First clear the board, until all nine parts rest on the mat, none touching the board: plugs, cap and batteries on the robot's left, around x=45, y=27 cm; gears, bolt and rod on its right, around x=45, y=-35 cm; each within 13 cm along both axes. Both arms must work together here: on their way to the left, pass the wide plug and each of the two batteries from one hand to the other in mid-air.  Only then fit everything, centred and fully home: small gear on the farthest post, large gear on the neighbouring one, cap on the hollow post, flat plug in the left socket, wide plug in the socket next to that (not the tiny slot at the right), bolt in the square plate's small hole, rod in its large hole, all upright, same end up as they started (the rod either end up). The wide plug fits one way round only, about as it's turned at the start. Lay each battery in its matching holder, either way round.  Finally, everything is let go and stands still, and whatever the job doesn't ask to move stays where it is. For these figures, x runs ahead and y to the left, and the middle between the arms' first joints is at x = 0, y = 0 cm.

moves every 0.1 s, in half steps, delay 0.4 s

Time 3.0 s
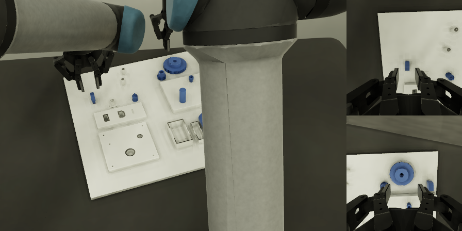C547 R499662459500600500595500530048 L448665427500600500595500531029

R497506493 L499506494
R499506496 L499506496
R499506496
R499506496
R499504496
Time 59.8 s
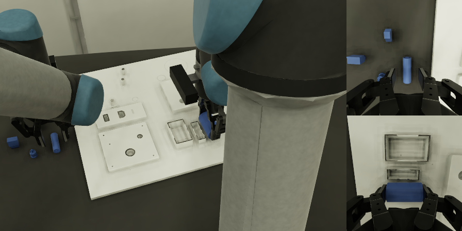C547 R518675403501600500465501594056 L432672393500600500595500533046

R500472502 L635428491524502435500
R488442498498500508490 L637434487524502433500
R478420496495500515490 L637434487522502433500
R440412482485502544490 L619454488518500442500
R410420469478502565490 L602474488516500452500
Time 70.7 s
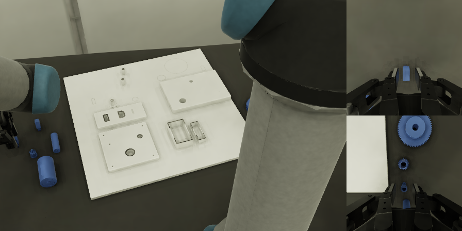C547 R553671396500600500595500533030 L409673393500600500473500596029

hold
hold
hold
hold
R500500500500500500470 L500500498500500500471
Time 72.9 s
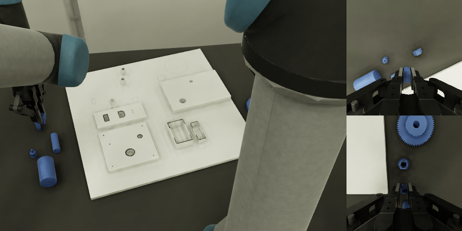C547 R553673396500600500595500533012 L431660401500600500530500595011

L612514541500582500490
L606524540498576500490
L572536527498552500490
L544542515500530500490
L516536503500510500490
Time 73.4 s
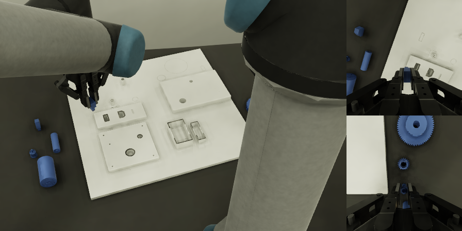C547 R553673396500600500595500533012 L457660411500600500583500556011

L508528502
L502518498
L502514500
L500508498
L500506498
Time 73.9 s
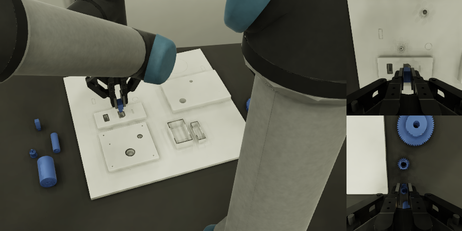C547 R553673396500600500595500533012 L467667415500600500594500533011

hold
hold
hold
hold
L500502500
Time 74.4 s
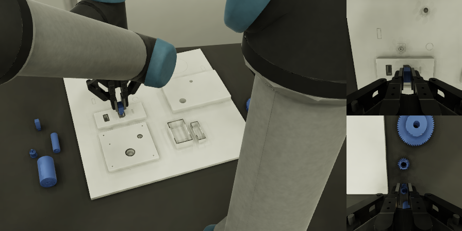C547 R553673396500600500595500533012 L467669415500600500594500533011

L500502502
hold
L502502502
L500502500
L500504500
L500504498
L502504498
L502506498
L502506500
L500508500
L500508500
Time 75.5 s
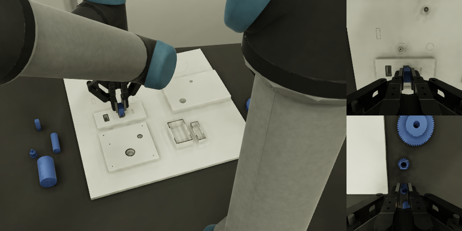C547 R553673396500600500595500533012 L467670415500600500594500533011

L500510500
L498508500
L498508500
L498504498
L498504498
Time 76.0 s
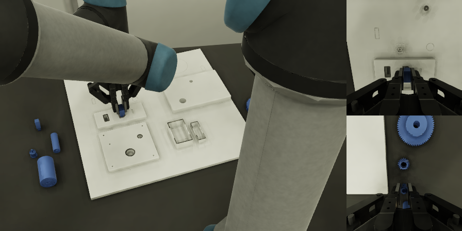C547 R553673396500600500595500533012 L467671415500600500594500533011

hold
hold
hold
R500484500 L500500500500500500518
R500468500 L500500500500500500518
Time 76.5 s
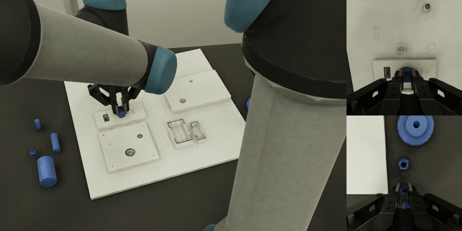C547 R553673396500600500595500533012 L467672415500600500594500533011

R467444501 L500486500500500500518
R436432503 L500474500500500500509
R389442504 L484452499
R369462504 L468438497
R350482504 L424444491
R350486504 L393462486
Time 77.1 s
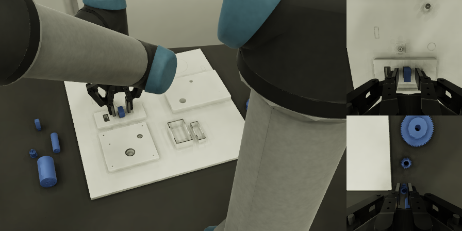C547 R550667396500600500595500533012 L467672414500600499594500533029

R350490504 L367484481
R350490504 L365492480
R350492504 L366500478502502500500
R350494504 L366502478
R365512503 L389514483
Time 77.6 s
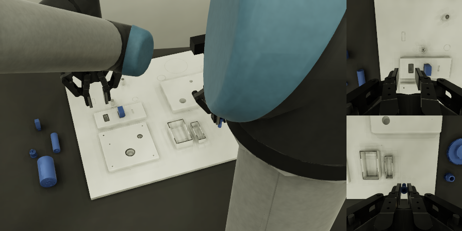C547 R515659396500600500595500533012 L449662412500600499594500533029

R379530502 L413524488
R426544501 L452526494
R461548502 L474524497
R493538503 L492512498
R498530502 L496506499
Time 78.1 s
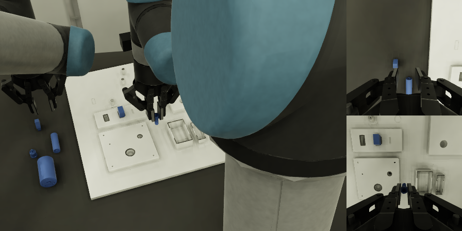C547 R486659397500600500595500533012 L424664407500600500595500532029

R502516500
R502512500
R502506500
R502506500
R502504500
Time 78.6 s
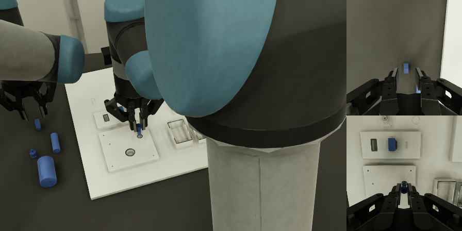C547 R478667397500600500594500533012 L419668407500600500595500532029

R502504500
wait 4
L500506500
L500512500
R500502500 L500516500
R500504500 L500516500
R500504498 L498516498500498500500
R500504498 L498514498
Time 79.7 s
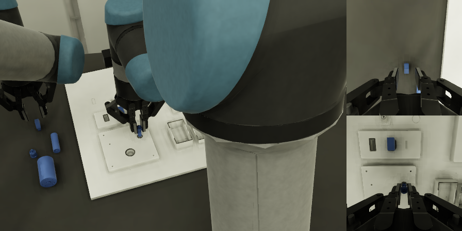C547 R478668397500600500595500533012 L419669407500600500595500532029

R500504498 L500514498
R500504498 L500512500
R500506498 L500512500
R500508498 L500512498
R500508498 L500510498
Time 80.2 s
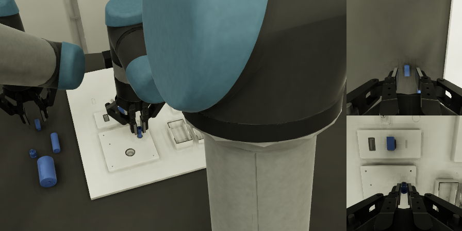C547 R478669397500600500595500533012 L419671407500600500595500533029

R500508498 L500508498
R500508498 L502506500
R500510498 L502506500
R500506498 L500504500
hold
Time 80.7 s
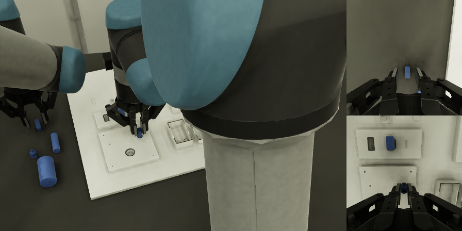C547 R478670397500600500595500533012 L419673407500600500594500533029

hold
hold
hold
R500500498500500500519 L502502498500498500471
R500500498500500500519 L502500498500498500471
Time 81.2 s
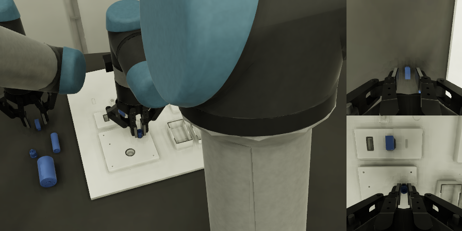C547 R478671397500600500595500533012 L419674407500600500594500533029

R500486498500500500519 L502500500500498500472
R500470500500500500509 L500500500500500500487
R523442499 L500500500500500500491
R546424497 L500498500500500500491
R589432492 L502482500500500500491
R619454488 L502468500
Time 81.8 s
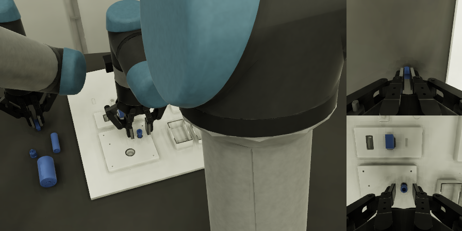C547 R479670396500600500595500533031 L419674406500600500594500534009

R642476484 L540450506
R642482484 L577444514
R642486482 L623452519
R642486484 L640466523
R644486483 L645484522
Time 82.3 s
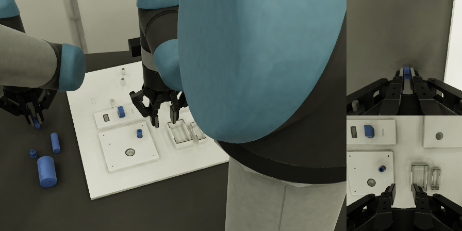C547 R496659394500600500595500533031 L420671406500600500594500534009

R644486483 L636494522
R642490482 L597512516500502500491
R640494484 L565524511
R617512487 L525526505
R594526489 L514522503
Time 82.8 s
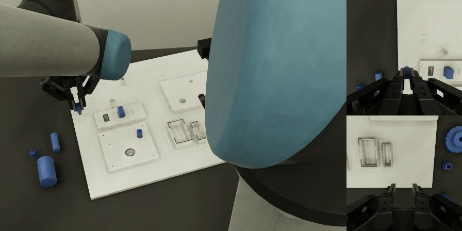C547 R532657389500600500595500533031 L450664411500600500594500534009

R550532494 L502512502
R523528499 L502510500
R502514502 L502504500
R502506502
hold
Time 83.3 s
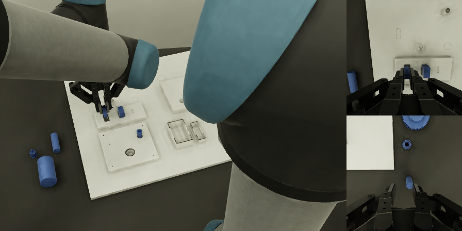C547 R557660386500600500595500533031 L458669412500600500595500533009

hold
R502498502
R502498502
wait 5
L500500498
L500502498
hold
L500504498
L501504496
L501506496
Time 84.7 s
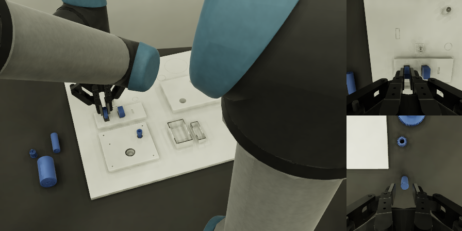C547 R558662386500600500595500533031 L458669412500600500595500533009

L499506496
L498508498
L498508498
L498510498
L500500500
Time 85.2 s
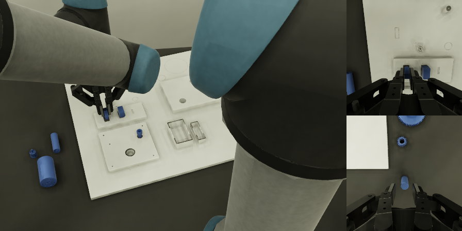C547 R558662386500600500595500533031 L458670412500600500595500533009

hold
hold
hold
hold
hold
hold
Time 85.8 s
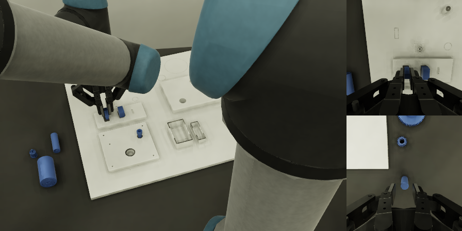C547 R558662386500600500595500533031 L459670412500600500595500533009

R500510500 L498496500
R500520502 L498490500
R500534500 L496488499
R500542500 L496488501
R498544498 L498494502
R498540498 L498498502
R498530498
R498522498
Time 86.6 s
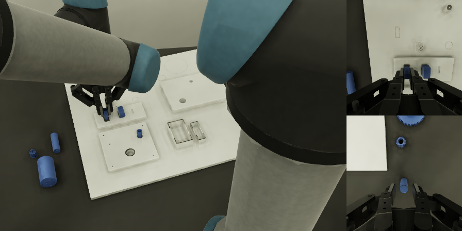C547 R558666386500600501595500533031 L458670411500600499595500533009

R498514498
R499512496
R499508496
R499506496
R498504498
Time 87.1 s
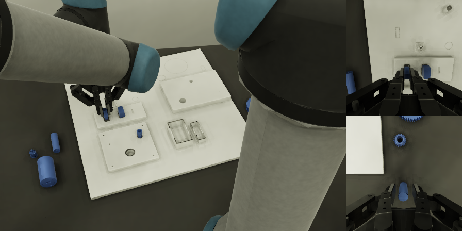C547 R558672387500600501595500533031 L458670411500600500595500533009

R498504498
R498504498
hold
hold
hold
R498502498498500500469 L502498500
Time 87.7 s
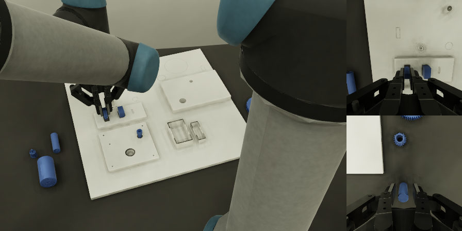C547 R558673386500600501595500533031 L458669411500600500595500533009

R500502500498500500469
R500500500498500500472
R500498502500500500485 L502500502
R500496502500500500485 L502502500
R500498502500500500485 L502504500
L502506498
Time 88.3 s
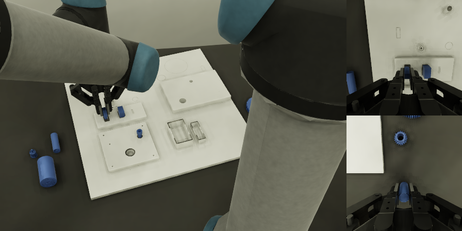C547 R558674386500600500595500533015 L458669411500600500595500533009

L502506498
R502496502 L503508496
L501510496
L500514498
L500516498
